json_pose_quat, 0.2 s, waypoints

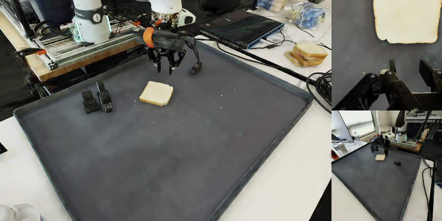R 446 39 45, 0 0 -100, -86 -50 0, 41. Camera 893 -380 466, -50 48 -72, 67 74 3
{"arm": {"position": [0.446, 0.039, 0.045], "rotation": [0.000, -0.867, 0.499, 0.000], "gripper": 0.041}}

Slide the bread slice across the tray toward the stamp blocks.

{"arm": {"position": [0.444, 0.036, 0.038], "rotation": [-0.001, -0.867, 0.498, 0.000]}}
